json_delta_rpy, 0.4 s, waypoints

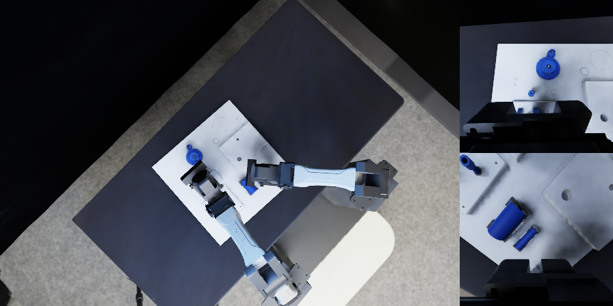R 285 -45 19, 13 9 -99, 58 -81 0, 0. L 460 151 29, 50 -5 -86, -11 -99 0, 24. Camera 402 99 1428, 5 -6 -100, -75 -66 0

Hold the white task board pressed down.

{"right": {"position": {"x": -5.7, "y": -3.5, "z": -10.9}, "rotation": {"roll": -1.2, "pitch": 1.6, "yaw": 0.0}}, "left": {"position": {"x": 3.3, "y": -1.6, "z": 30.2}, "rotation": {"roll": -0.6, "pitch": -3.4, "yaw": 0.0}}}
